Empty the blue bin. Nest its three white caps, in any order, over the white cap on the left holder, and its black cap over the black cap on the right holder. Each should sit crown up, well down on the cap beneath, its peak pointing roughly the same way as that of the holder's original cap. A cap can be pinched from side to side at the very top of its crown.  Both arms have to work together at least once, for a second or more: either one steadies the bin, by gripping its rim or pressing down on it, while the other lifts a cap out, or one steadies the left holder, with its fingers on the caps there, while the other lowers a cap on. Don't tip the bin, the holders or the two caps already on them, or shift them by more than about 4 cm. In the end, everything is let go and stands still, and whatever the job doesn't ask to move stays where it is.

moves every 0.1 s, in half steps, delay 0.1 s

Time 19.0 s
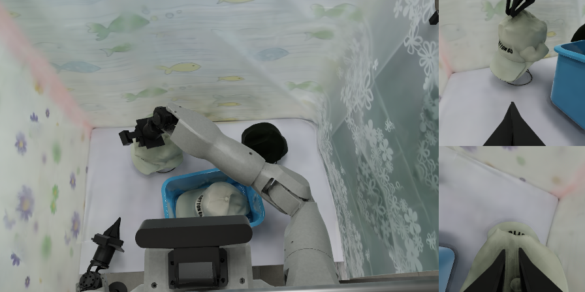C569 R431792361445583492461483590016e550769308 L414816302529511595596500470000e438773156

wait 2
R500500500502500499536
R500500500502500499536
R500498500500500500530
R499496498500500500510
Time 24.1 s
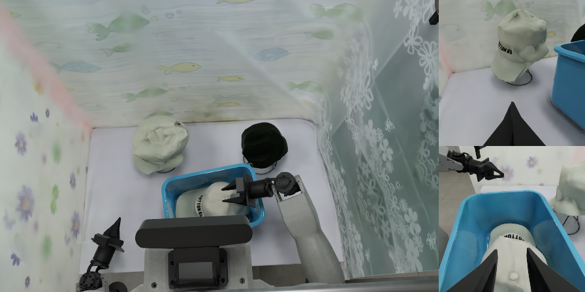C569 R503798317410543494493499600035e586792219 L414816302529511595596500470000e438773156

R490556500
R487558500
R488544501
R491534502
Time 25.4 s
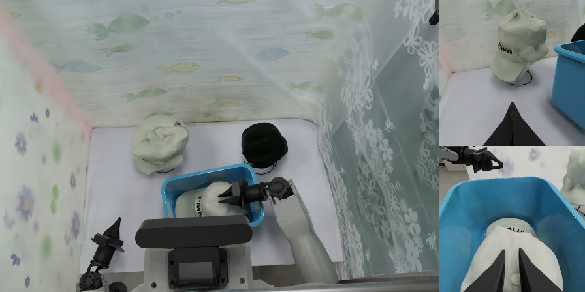C569 R499809317409542494494501600016e583792218 L414816302529511595596500470000e438773156

R503414500502504506490
R504394499503506510490
R505384496502506513490
R505380496502506513490e514496505
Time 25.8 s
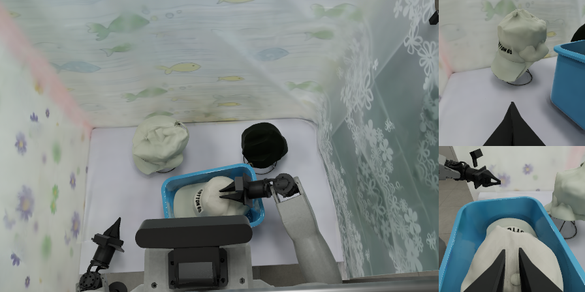C569 R501790318407537498498500600016e584792218 L414816302529511595596500470000e438773156

R503382498500506513490e514496512
R484390509503502510490
R468398521508498507490
R453418535510494503490
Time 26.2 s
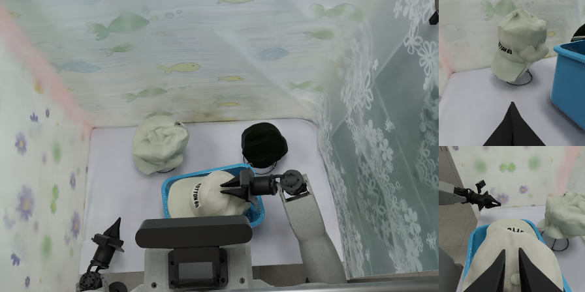C569 R499771319405531501501501600016e584793224 L414816302529511595596500470000e438773156

R443438537510492500490
R441456539509490498490
R467472529507494500490
R468472531506494501490
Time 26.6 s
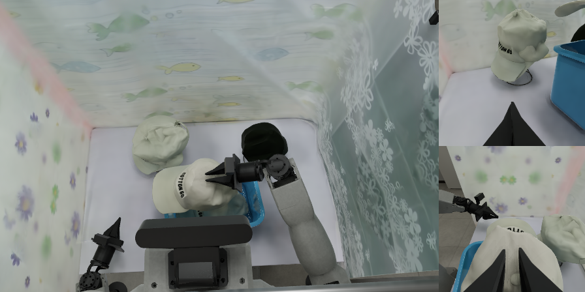C569 R488760326405531496495495600016e579794241 L414816302529511595596500470000e438773156

R457470532506494498490
R442468536506490498490e482492590
R464466529507494500490e491490569
R468466531507494500490
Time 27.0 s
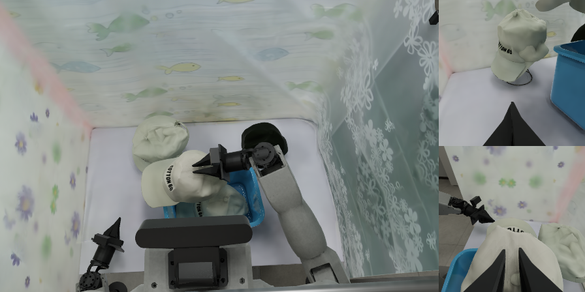C569 R478757330406532492489493599016e576794252 L414816302529511595596500470000e438773156

R456466535506492498490
R442470536505490496490
R463468527507494500490
R464474529508494497490
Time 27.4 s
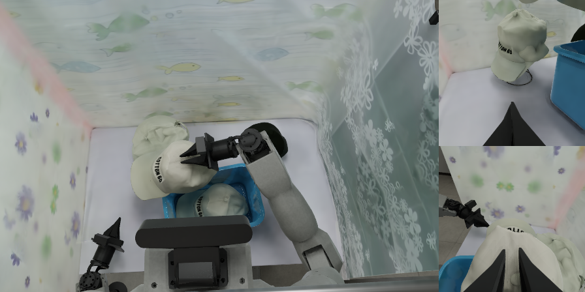C569 R470752337407534490485490598016e571792266 L414816302529511595596500470000e438773156

R450484530508490494490
R436490535506486491490
R461482529505492496490
R463480530506494495490
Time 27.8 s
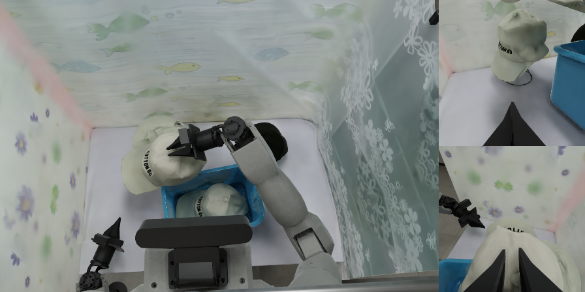C569 R460752342409539484478488597016e565788277 L414816302529511595596500470000e438773156

R450490530507490492490
R436502535507488490490
R457490527506492495490e483470555
R460484527506492495490e485466556
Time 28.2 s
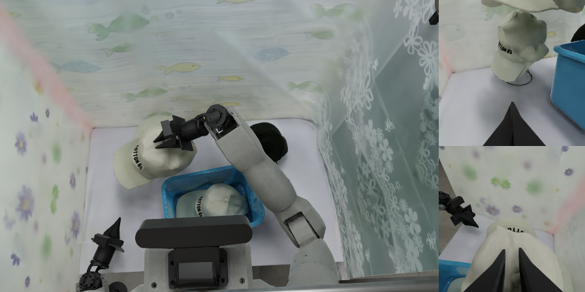C569 R449753346413545480471487595016e559783288 L414816302529511595596500470000e438773156

R453490530507490492490
R441496544507490490490
R456488525505492494490
R459502515507494490490
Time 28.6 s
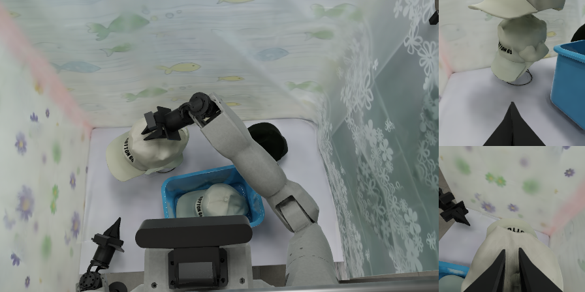C569 R440754353417551477465485593016e554777298 L414816302529511595596500470000e438773156

R455520516511494484490
R452536519508496481490e482462543
R461538514508500481490e489468536
R473544510512504479490
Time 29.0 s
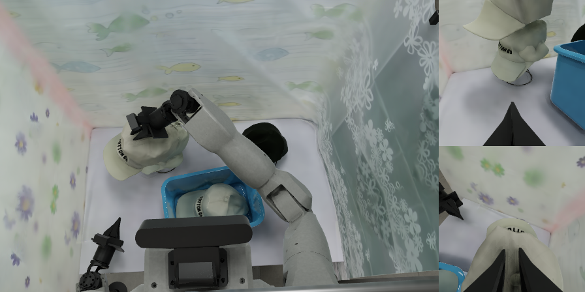C569 R431762354425562477460485590016e550772304 L414816302529511595596500470000e438773156

R482542509510504480490
R487550510510504480490
R490560513512504476490
R494542509508504481490
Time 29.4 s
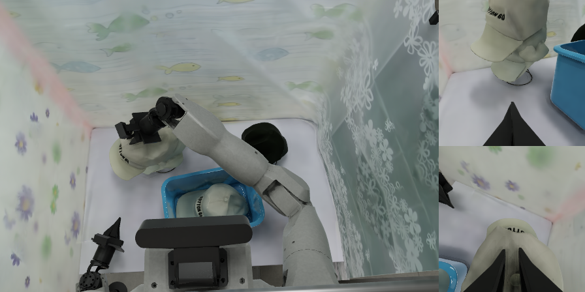C569 R428774355436575485460484590016e548770307 L414816302529511595596500470000e438773156

R500534513506504485490
R503536518506504485490
R504534515508502487490
R505532514506502491490
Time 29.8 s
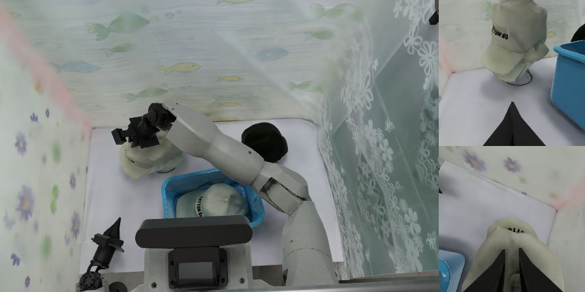C569 R428782357444582490460484590016e548768309 L414816302529511595596500470000e438773156

R507526510502502493490
R507522510502502493490
R508512507
R506510505
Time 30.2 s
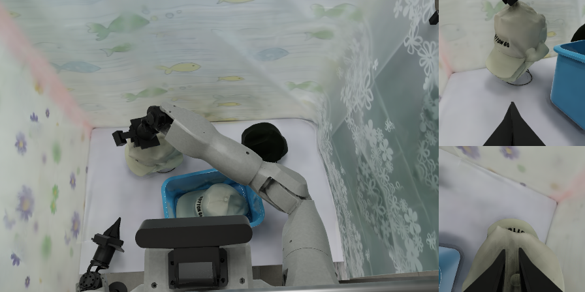C569 R429787359447585493460483590016e547768309 L414816302529511595596500470000e438773156

R506512505500500497490
R508514507
R508514504500500497490
R508514504499502496490
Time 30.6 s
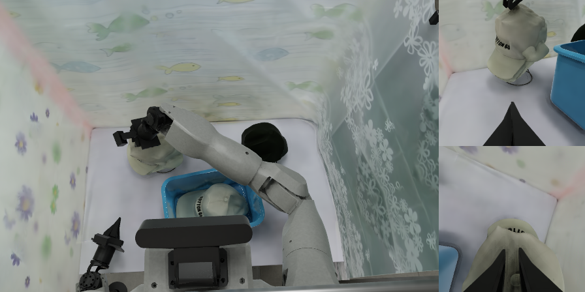C569 R429788360448585494461483590016e547768309 L414816302529511595596500470000e438773156

R507512502
R506508501
R503504500
hold
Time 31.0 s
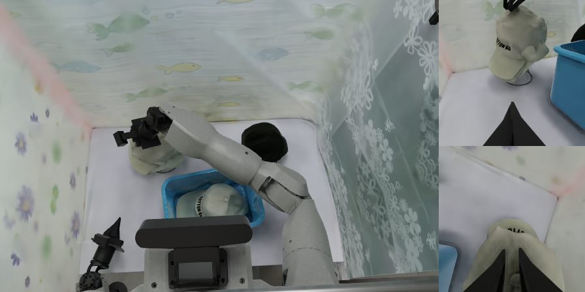C569 R429789360449586494461483590016e547768309 L414816302529511595596500470000e438773156

hold
R503502500
R503502500
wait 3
R502500499500498500536
R502500499500500500536
R503500500500500500530
R500498503501500502510
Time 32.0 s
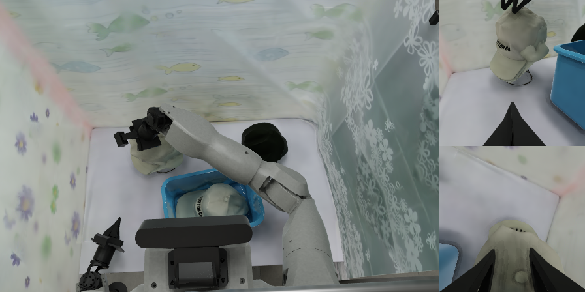C569 R430790360450586494460484590050e548768309 L414816302529511595596500470000e438773156

hold
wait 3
R496458488
R494418475501504502500
R517428462502512509500
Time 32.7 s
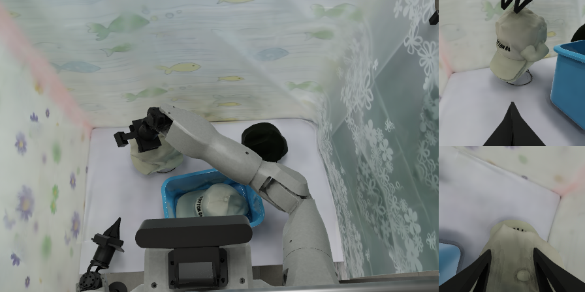C569 R430782357449586494463484592051e551769308 L414816302529511595596500470000e438773156

R541454465505518516500
R554492465501518514500
R564528455494520509500
R561522452497522512500
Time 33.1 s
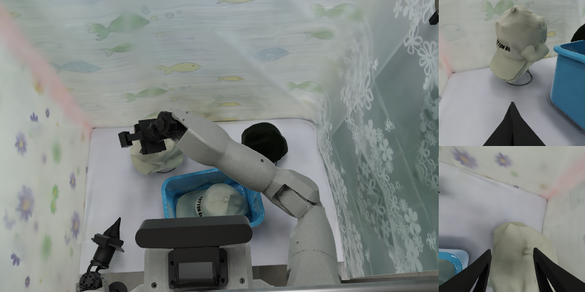C569 R438778352441581503476480595051e558773302 L414816302529511595596500470000e438773156

R554506455500518513500e543558413
R555504457498518514500e535558407
R555508454499522516500
R553512453498520514500
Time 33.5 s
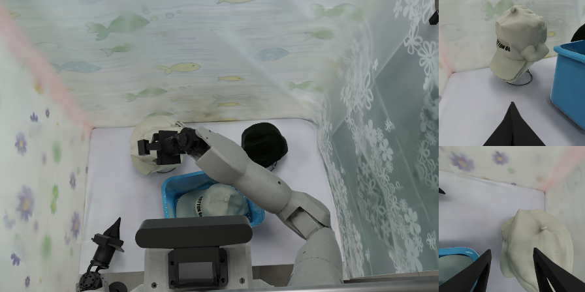C569 R449776346434574513493477597051e567783286 L414816302529511595596500470000e438773156

R561514447498520514500e537548388
R563512451498522514500
R555508454498520514500e521540380
R560512450498518514485e519538368
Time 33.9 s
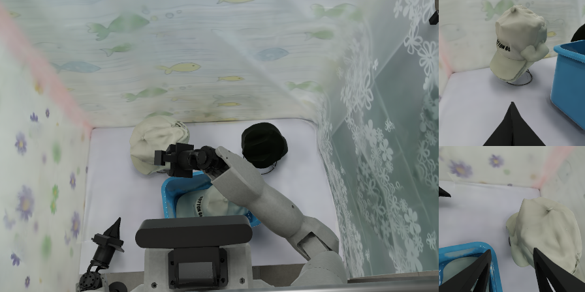C569 R459777338429568520506478597051e572790268 L414816302529511595596500470000e438773156

R567518450498518517485e522532359
R569518449498518517492e523524356
R575532450494508515500e534512368
R576542451490498513500e543502383
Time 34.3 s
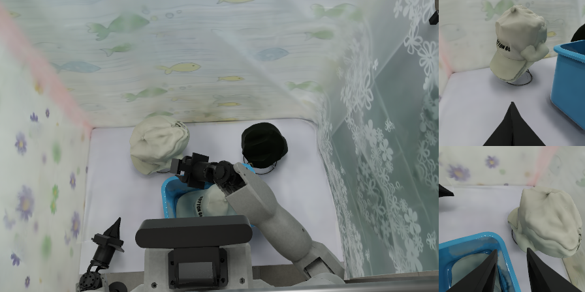C569 R469778332426562526517480596035e576794249 L414816302529511595596500470000e438773156

R578552457488492511500e549492401
R574556462487488510500e553486421
R564556465486486508500
R554550472488486507500
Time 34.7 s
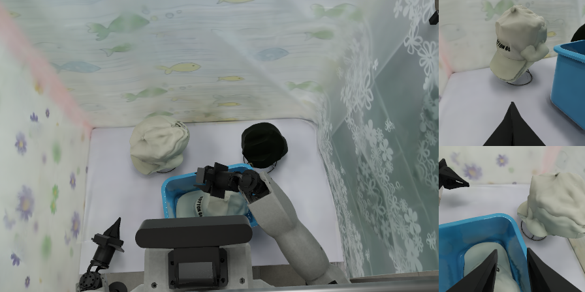C569 R483787325419557516511488599035e585793233 L414816302529511595596500470000e438773156

R556548478489486506500
R559546479492488506500
R556544478491488504500
R536534481492492503500
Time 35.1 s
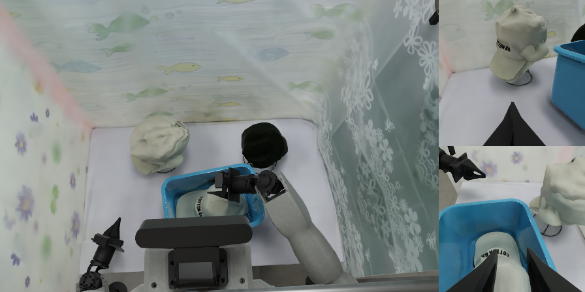C569 R495795322415553505502494600035e592790227 L414816302529511595596500470000e438773156

R526528485492494503500
R526522488495494504500
R526520488495494504500
R524520492494496502500
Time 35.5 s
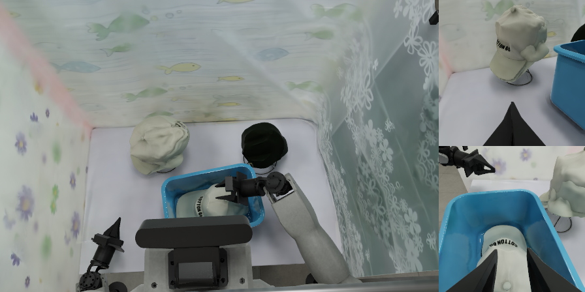C569 R498798319414550500497497600035e595788225 L414816302529511595596500470000e438773156

R520516493496496501500
R515512494498496501500
R512512493498496501500
R512512493497498502500
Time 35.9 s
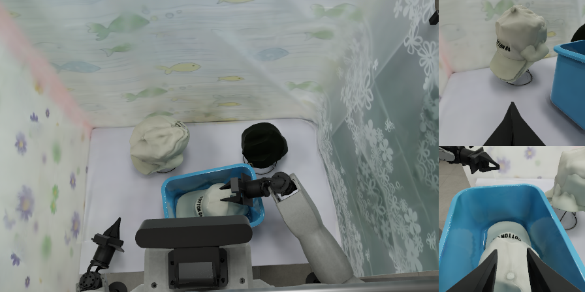C569 R502800318413549496495498600035e597787224 L414816302529511595596500470000e438773156

R514512495497498502500
R514512495e514492499
R509508496e513492500
R506504498
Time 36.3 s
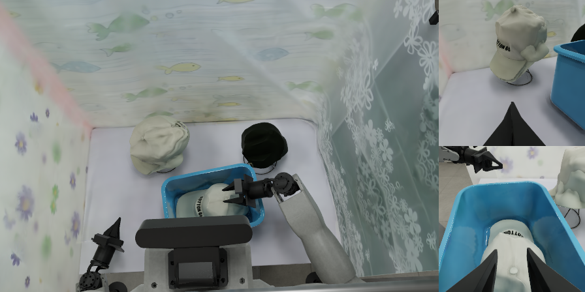C569 R504801317413549494493500600035e598786223 L414816302529511595596500470000e438773156

hold
hold
hold
R489524498
R479544498
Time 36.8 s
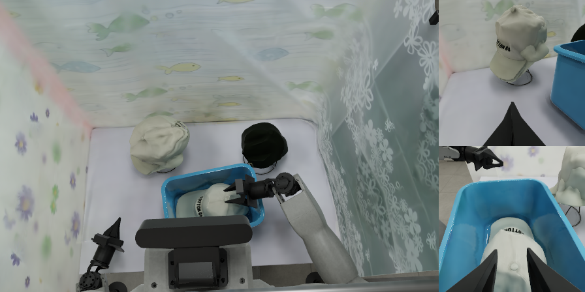C569 R504803317413549495494499600035e598786223 L414816302529511595596500470000e438773156

R473556497
R476554501497502500500
R485542504
R490532503
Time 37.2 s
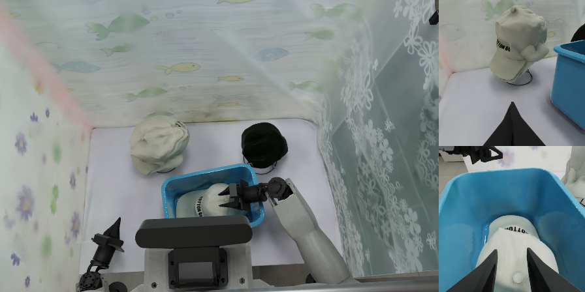C569 R499814316413548494494502600035e595788222 L414816302529511595596500470000e438773156

R494516502500500500464
R500506503500500500464
R500500503502500499479
R501500502502500499484
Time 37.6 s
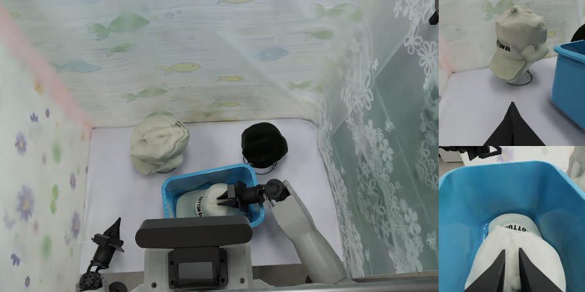C569 R498816316413548494494502600016e594788222 L414816302529511595596500470000e438773156

R501500502502500499484
R501500502500500500484
R501482502
R500462500
R501438502502502503490
R500418500502502506490
R503400500500506510490
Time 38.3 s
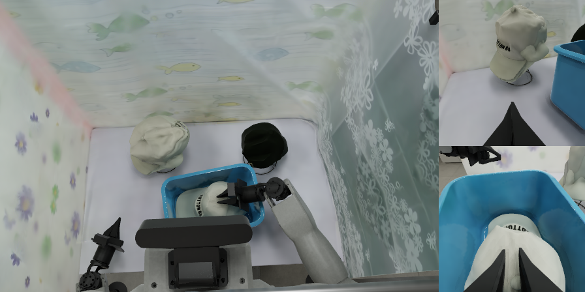C569 R499804317412547496496501600016e595788222 L414816302529511595596500470000e438773156

R504390499500508513490
R503384498502508513490e516490498
R502386496502508513490e516492501
R502388499502508513490
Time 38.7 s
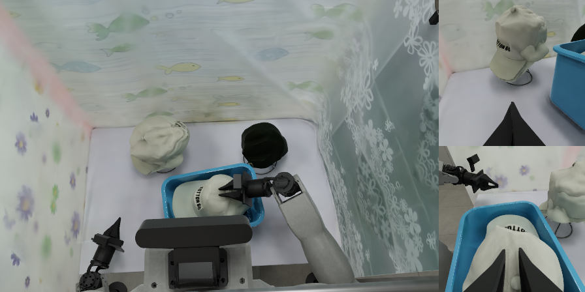C569 R500784317408540501501501600016e595787222 L414816302529511595596500470000e438773156

R497386502502508513490
R461402514508502514490
R431416524511496514490
R427430536514494515490
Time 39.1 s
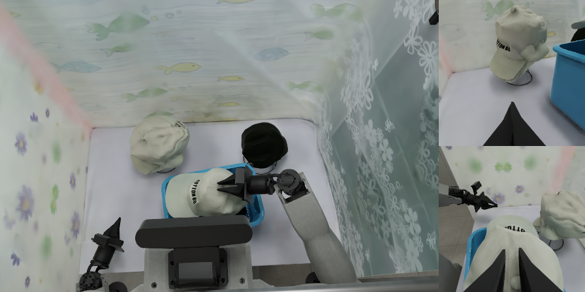C569 R493767319405532503503499600016e592789227 L414816302529511595596500470000e438773156

R439444538514496512490
R443456535512496509490e464512566
R441458531510496507490e466510568
R442456533510496507490
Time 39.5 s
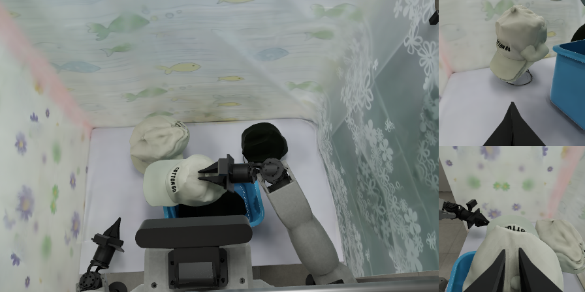C569 R481758324404526502500491600016e583793241 L414816302529511595596500470000e438773156

R442454533512496509490
R440464537510494503490
R439470538509490496490
R438472541508490494490
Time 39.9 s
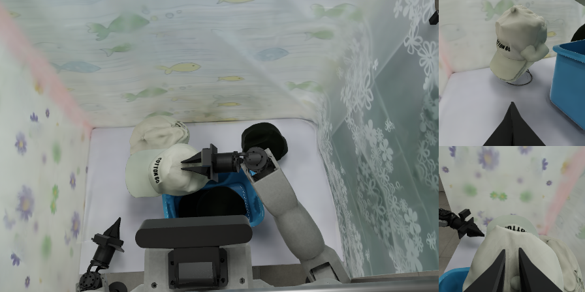C569 R467752332403525499494484599016e575793257 L414816302529511595596500470000e438773156

R443476540507488490490
R466484528504492492490
R463486530503490488490
R450490537504488482490
